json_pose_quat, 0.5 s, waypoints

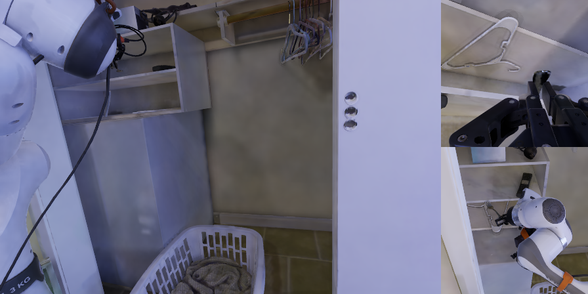R 437 349 1028, 41 63 -66, -84 55 1, 12. Camera 63 -589 835, 69 69 -20, 69 -72 -10
{"arm": {"position": [0.437, 0.349, 1.028], "rotation": [0.363, -0.432, 0.801, 0.200], "gripper": 0.012}}

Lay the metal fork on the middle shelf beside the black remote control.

{"arm": {"position": [0.559, 0.407, 1.054], "rotation": [0.392, -0.260, 0.875, 0.117], "gripper": 0.000}}
